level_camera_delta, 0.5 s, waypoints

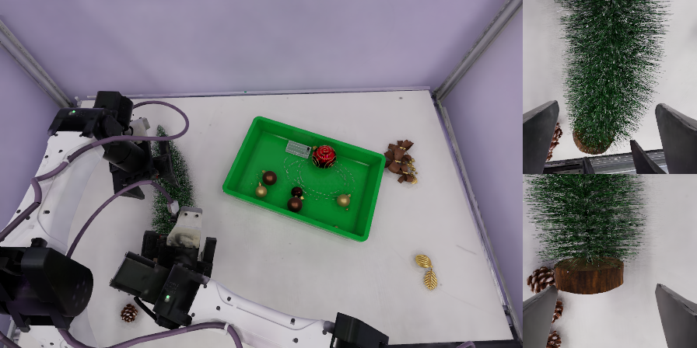R -185 680 103, -19 78 60, 96 27 -5, 87. L -246 653 264, 18 98 9, 95 -20 25, 87. Camera 758, 0 91 41, 100 0 0

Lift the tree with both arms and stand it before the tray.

R472545508500499505501 L511546508502500497500
